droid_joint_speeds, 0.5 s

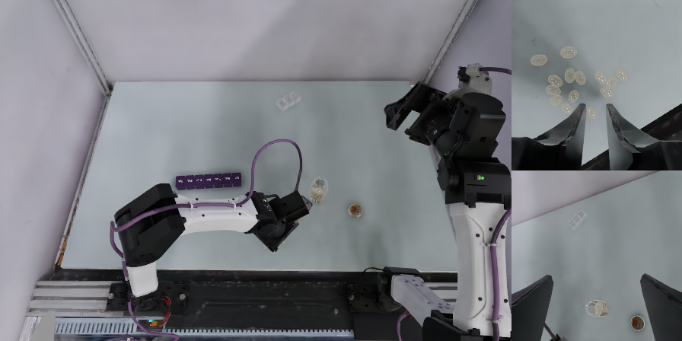R joints -3 57 78 -40 -6 21, 303 -293 382, 95 5 -32, -8 -92 -37, 85. L joints -66 105 65 -34 -7 -20, 150 -15 26, 22 -22 -95, -71 -70 0, 19. Camera -177 14 963, 51 2 -86, 1 -100 -1

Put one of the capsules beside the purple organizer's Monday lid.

[0.00, 0.00, 0.00, 0.00, 0.00, 0.00, 0.00, 0.00, 0.00, 0.00, 0.00, 0.00, 0.00, 0.78]
